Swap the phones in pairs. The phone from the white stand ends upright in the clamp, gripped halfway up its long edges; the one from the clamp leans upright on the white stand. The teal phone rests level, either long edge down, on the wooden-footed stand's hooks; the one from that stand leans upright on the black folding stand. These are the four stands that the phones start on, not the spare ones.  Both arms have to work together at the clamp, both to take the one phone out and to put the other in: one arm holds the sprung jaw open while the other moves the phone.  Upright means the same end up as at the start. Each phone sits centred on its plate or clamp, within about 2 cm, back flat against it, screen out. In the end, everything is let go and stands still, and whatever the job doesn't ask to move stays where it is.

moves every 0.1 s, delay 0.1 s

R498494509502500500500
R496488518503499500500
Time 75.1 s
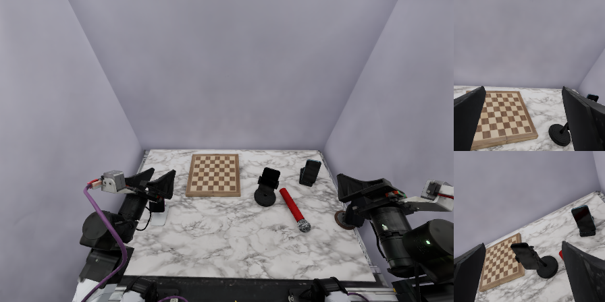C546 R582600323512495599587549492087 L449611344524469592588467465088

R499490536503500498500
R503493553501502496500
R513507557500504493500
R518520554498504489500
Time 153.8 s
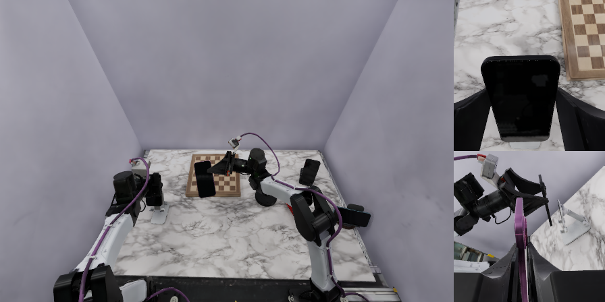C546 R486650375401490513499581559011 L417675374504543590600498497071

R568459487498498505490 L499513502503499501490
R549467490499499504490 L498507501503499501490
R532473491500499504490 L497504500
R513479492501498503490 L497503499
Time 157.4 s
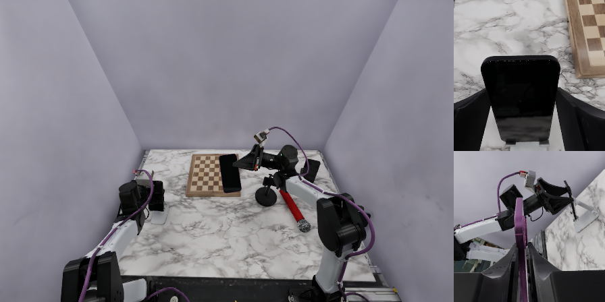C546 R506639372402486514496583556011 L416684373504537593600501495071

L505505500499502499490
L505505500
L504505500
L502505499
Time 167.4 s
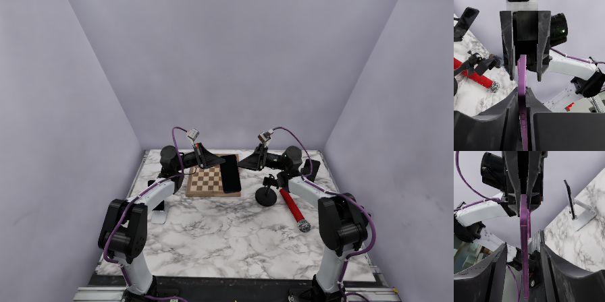C546 R512640373402485516496582557038 L497638377595485528504418444008

R529506496511520504500
R523505497517531506500
R517509498521545505500 L500498499
R515510500524554504500 L500498499
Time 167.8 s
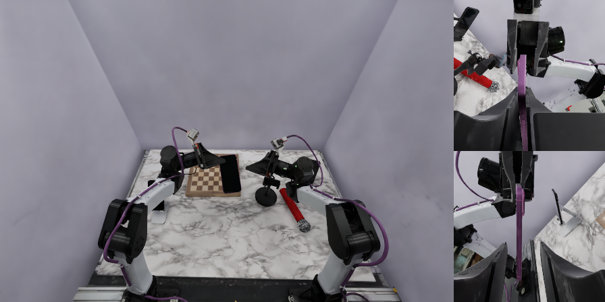C546 R519643371407480531505578563038 L497638377595485528504417444008

R517515501522558499494 L500498499
R524520504519561495494
R532525506514562490492
R538528503510561487500
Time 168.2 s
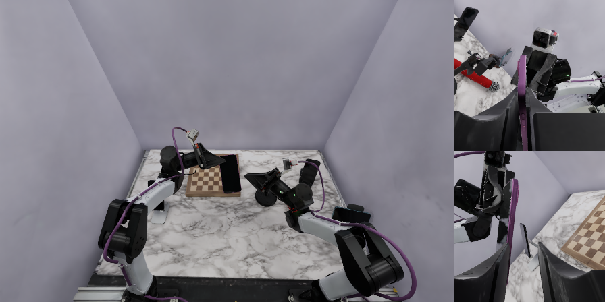C546 R521649365435471570541564565031 L497638377595485528503417444008

R542532498505560482495 L506498498505504502493
R547535494501559479500 L513498495508507504493
R551543492496557472500 L530494494519514506493
R554551491491557467500 L543489496528518508493
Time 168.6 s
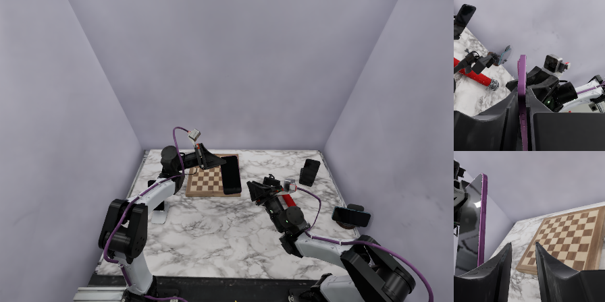C546 R526656360470475592577552539027 L500636375597485521501421439008

R554552493486554462500 L557487500536521508493
R552552493483551460500 L563491501540522508493
R550546502482543463500 L564494502543520505493
R545537509484536468500 L563496503544517502493
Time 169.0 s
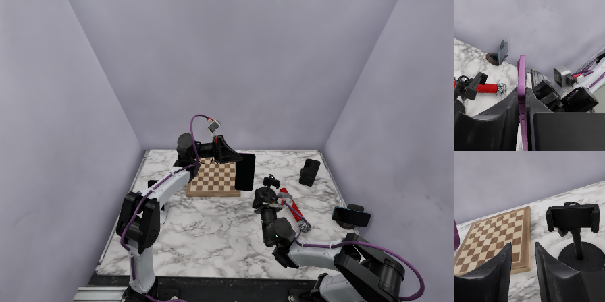C546 R537668358510490599597525493027 L520627372599486492486452413008

R533524517489523478500 L553500504542512499493
R522518521492512486500 L545503505539509496493
R516513521495506491500 L530506508529505496493
R509510519496502494500 L520507510521502497493
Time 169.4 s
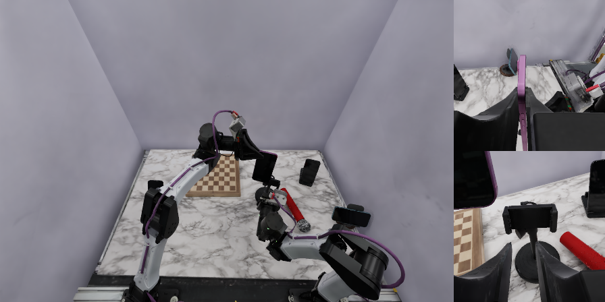C546 R546671363529493596595512472027 L536623370596488473472491404008

R503509514497499495500 L510509511511500499493
R501508509497498496500 L505508510506499500493
R499508506497497496500 L503507509
R497508504497497496500 L503507508
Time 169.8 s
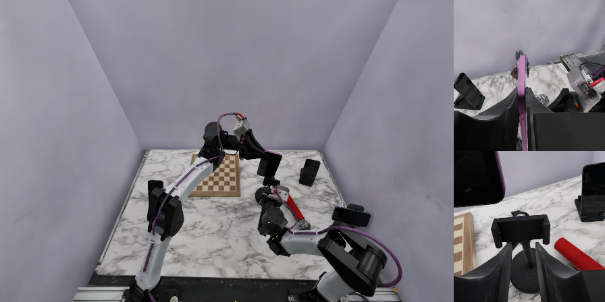C546 R548671366531493595595512470027 L537624371595489472471501404008

R497508504497497496500 L502507508
R497508503497497496500 L502508508
R497509503497497496500 L502508507
R497508503497497496500 L501506505
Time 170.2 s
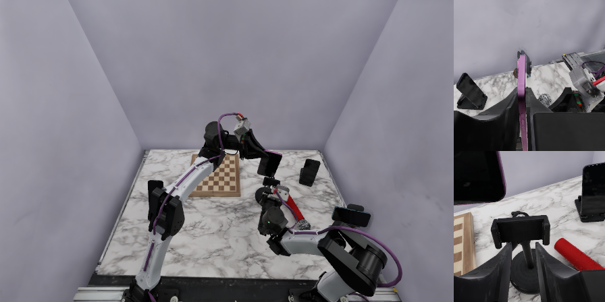C546 R548671366530493595595512470027 L538625372595489472472502404008

R497508503497498496500 L500502503
R498508502497498497500 L499498501
R498506501498499498500 L499497500
R499503501 L499497500
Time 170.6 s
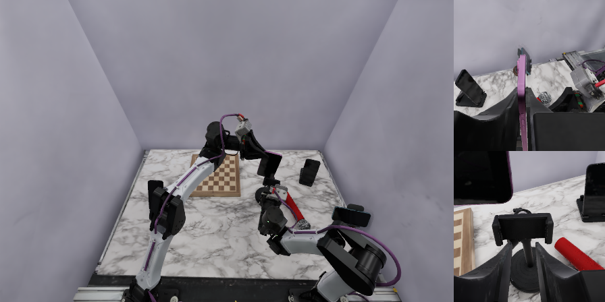C546 R547673367528495596596508473027 L538626373595490472472501404008

L499498500
L499498500
L499498500
R501498500
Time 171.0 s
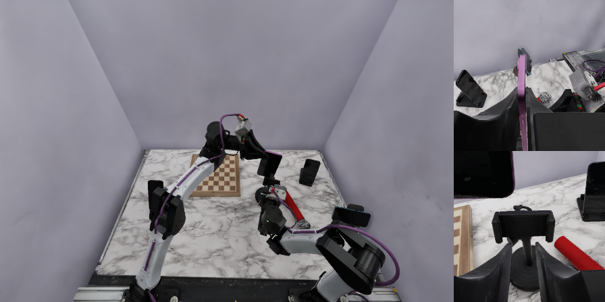C546 R547673367528495596596507473027 L538626373595490472472501404008

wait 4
R501499501
R501499502
R501498505
R501498507
R502498508500500500506
R501500509500499499506
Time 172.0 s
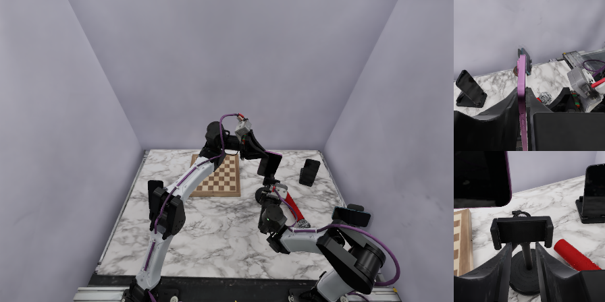C546 R548672368529494595595509471028 L538626373595490472472501404008

R500502507499499499506
R499503506
R497503503
R497503502
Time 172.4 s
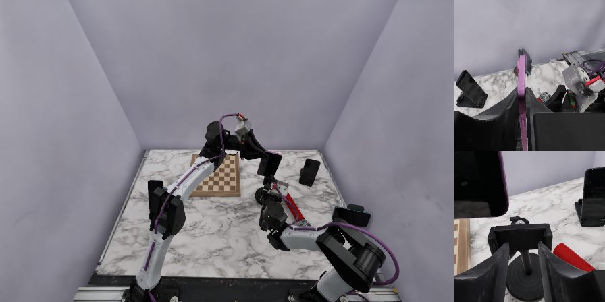C546 R549671370530494595595509471033 L538626373595490472472501404008

R497504501
R497504501
R497504501
R498503500
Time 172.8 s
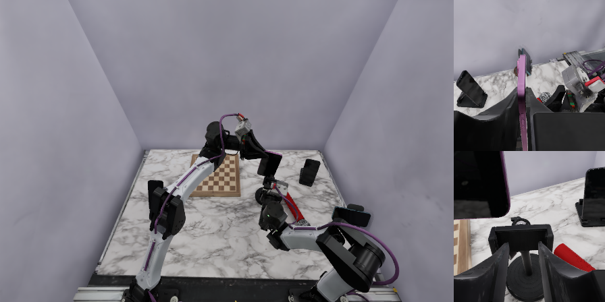C546 R549672370529494595595508471033 L538626373595490472472501404008

R499502500
hold
hold
hold
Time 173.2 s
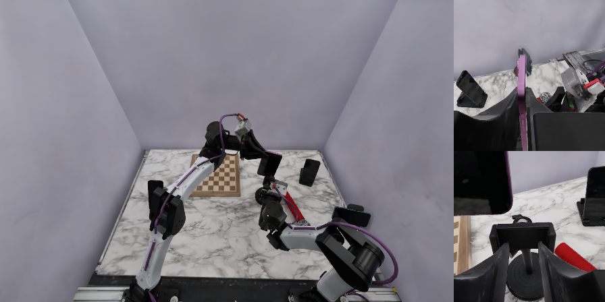C546 R548672371529495596596508472033 L538626373595490472472501404008

hold
R500500500500500500521 L502503500499499500493
R500500500500500500521 L505505501
R500500500500500500514 L510510499499498501493
R501500499500501500507 L515515498
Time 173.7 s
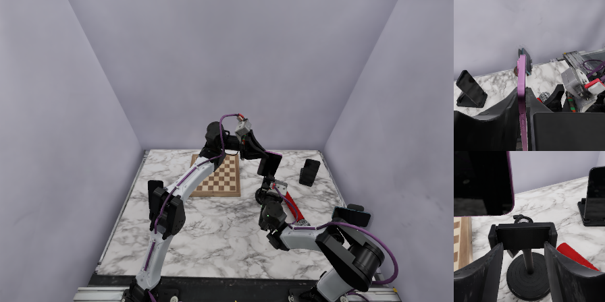C546 R548672371528495596596508472047 L538626373596490472472501404008

R499500499500501500511 L518517496
R497500499500501500511 L517515493499500501493
R494500498500501500519 L512511496
R491500498500501499516 L507511500
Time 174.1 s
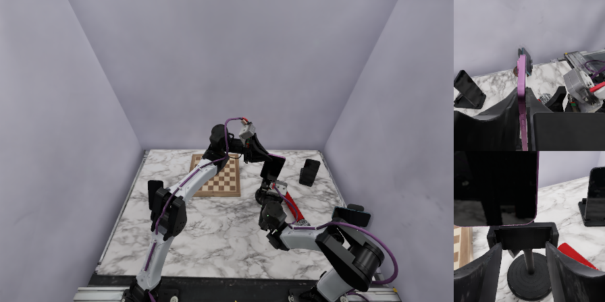C546 R548672371528495596596508473052 L543629371596490472472501404008

R491500499500501500522 L504511502
R494500500500501500517 L503511502499500501493
R494500501500501500522 L503511501
R494500501500501499517 L503509501
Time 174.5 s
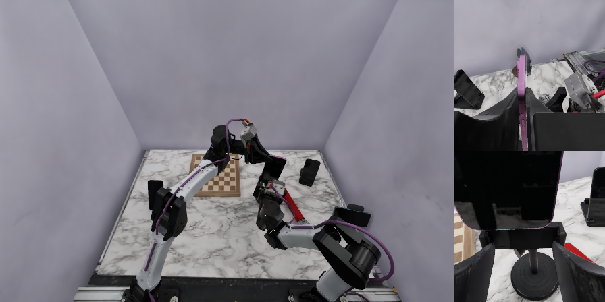C546 R546672371528495596596508473067 L543630371596490472472500404008

R496500502500501500518 L503509501
R499500502500502500513 L503508501
R500500501500502500511 L503508501
R501500500500502500509 L503508501
